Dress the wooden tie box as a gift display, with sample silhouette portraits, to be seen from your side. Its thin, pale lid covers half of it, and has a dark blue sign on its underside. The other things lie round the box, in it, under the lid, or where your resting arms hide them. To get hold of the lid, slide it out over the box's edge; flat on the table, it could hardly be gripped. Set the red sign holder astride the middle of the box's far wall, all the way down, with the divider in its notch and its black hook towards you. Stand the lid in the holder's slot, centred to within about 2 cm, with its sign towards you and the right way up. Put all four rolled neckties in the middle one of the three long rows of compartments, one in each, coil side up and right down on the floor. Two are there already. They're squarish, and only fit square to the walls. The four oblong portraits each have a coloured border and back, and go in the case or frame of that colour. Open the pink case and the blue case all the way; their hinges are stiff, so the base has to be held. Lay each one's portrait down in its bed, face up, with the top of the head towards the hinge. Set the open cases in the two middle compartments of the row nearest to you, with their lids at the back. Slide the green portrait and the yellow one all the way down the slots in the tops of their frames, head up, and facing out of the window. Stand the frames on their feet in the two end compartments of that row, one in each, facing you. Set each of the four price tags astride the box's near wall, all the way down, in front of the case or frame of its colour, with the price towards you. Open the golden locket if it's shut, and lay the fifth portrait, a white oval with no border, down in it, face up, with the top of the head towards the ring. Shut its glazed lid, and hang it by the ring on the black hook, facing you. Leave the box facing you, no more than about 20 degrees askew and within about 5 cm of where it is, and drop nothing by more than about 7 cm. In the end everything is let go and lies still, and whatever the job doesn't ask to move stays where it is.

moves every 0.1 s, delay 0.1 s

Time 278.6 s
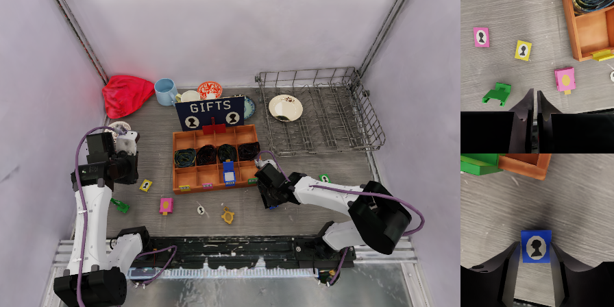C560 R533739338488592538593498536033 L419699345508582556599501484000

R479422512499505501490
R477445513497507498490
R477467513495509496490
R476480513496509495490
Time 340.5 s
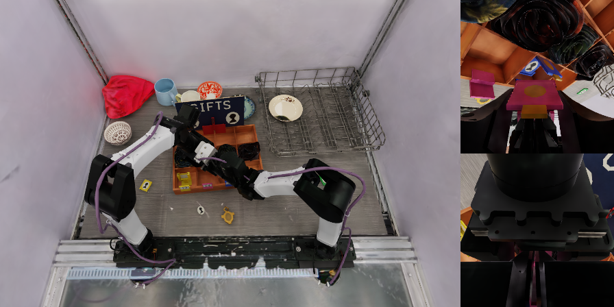C560 R473710369430523567559466573000 L479717367530594517560467573047

R528486472 L486502510503495505490
R526485477 L483503512503494506490
R523485482501503503500 L484503511503495506490
R523485484501503503500 L488503508503496505490
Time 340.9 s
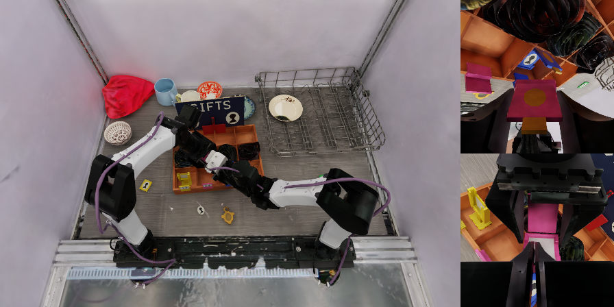C560 R480709361429525565556465575000 L480716366532593516560467572047

R520485486502503503500 L493502505502498504490
R514483490502503504500 L496501502502499503490
R503476496504503508500 L500502500
R497472502506502511500 L501502499
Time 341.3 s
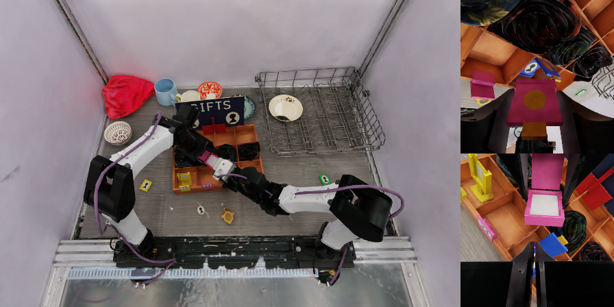C560 R489714355431533565554464576000 L477717369528594519559467574047

R495473505506502512500 L502502498
R495474506506502512500 L502501498
R493473509507502513500 L502501498
R492474510507502513500 L502501499
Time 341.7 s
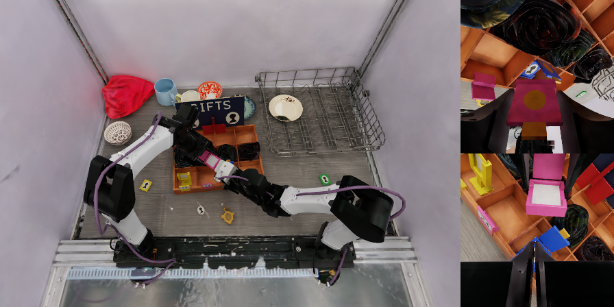C560 R490716355432534565554464576000 L476717369527594520559468574047

R491473509507501513500 L501501499
R491470508507501513500 L501501499
R489466507507501513500 L501501499
R489465506507500513500 L501501499
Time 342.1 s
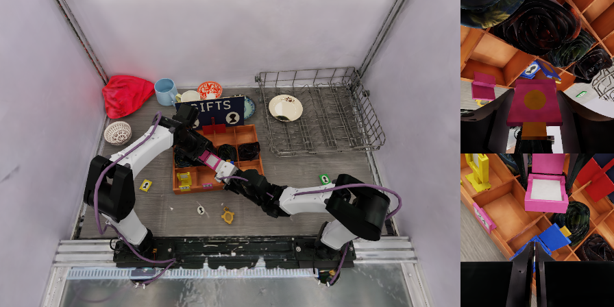C560 R491718355433535565555464575000 L476717369527594520559468574047

R489466506507500513500 L501501499
R489466506507500513500
R490467506507501512500
R492471505506501511500
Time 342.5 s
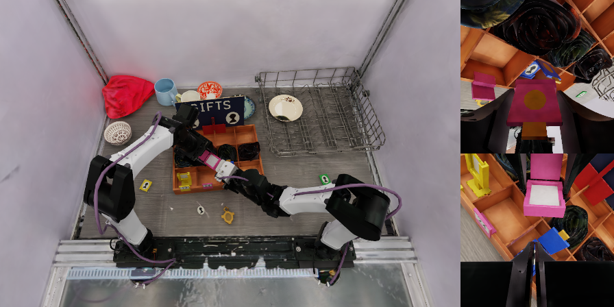C560 R490716356432532566556464575000 L476717369527594520559468574047

R493476504504500509500
R495480503503501507500
R497486502502501505500
R498490501501500503500
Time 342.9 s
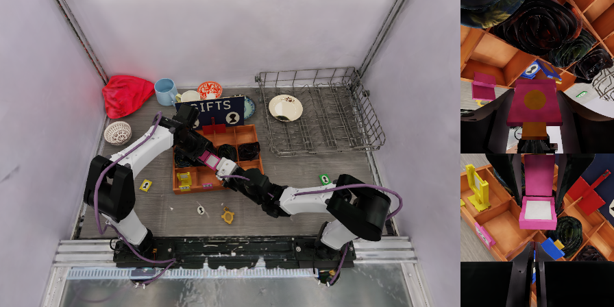C560 R489712357430525567558465574000 L476717369527594520559468574047

R499495501
hold
hold
hold
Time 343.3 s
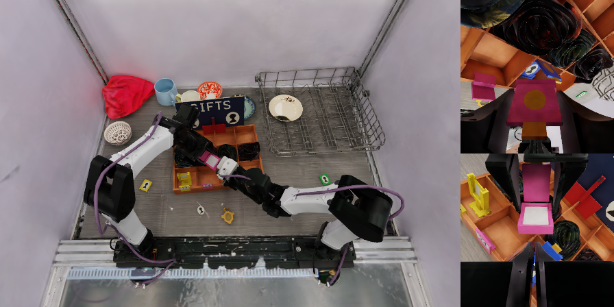C560 R488710357429522567559466573000 L476717369527594520559468574047

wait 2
R500503500
R501503500
R501504500
R498505502500500500500
R495505505501500501500
R493506507502499502500
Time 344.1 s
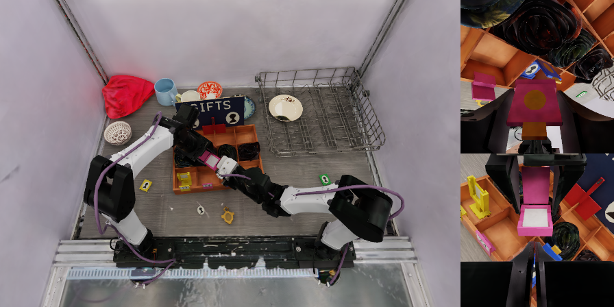C560 R488709357429522567559466573000 L476717369527594520559468574047

R494506506
R493504506502499503500
R492501506503498504500
R490502506503498504500
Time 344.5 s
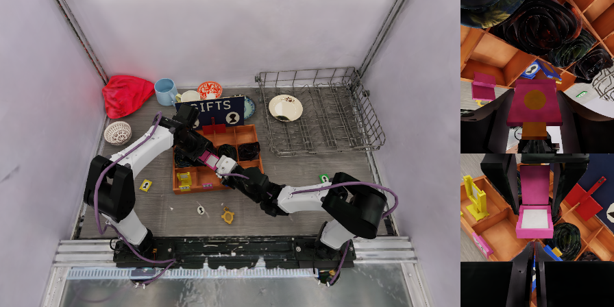C560 R487711359429521568560467573000 L476717369527594520559468574047

R491503507503498503500
R493501504502498503500
R494499503502498503500
R496499502502498502500
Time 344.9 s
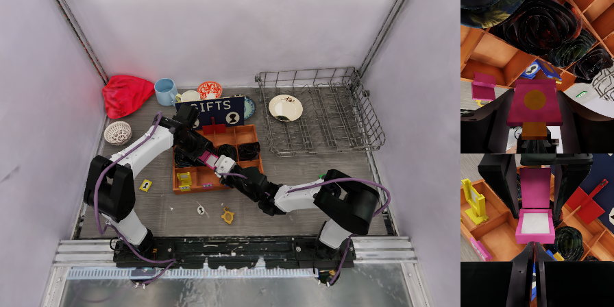C560 R485712360429519568560467573000 L476717369527594520559468574047

R496500501
R497502501
R497502501
R497503501
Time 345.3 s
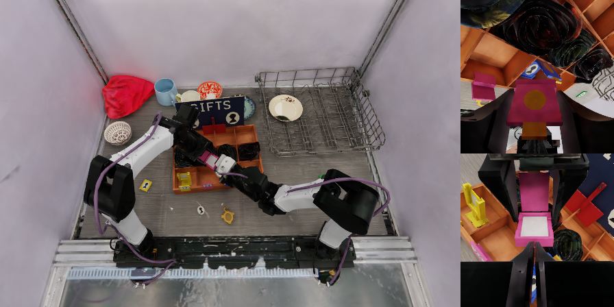C560 R485711360428517567560468573000 L476717369527594520559468574047

R498501500
hold
hold
hold
